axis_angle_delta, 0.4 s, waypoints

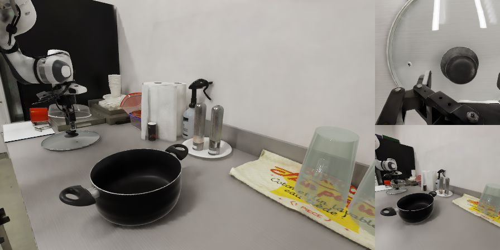R 500 425 66, 1 1 -100, 6 100 1, 84. Camera 257 -588 387, 67 67 -31, 71 -70 4

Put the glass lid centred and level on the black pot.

position: -0.3 -0.2 -2.0; rotation: -0.73 0.69 -0.01 0.4
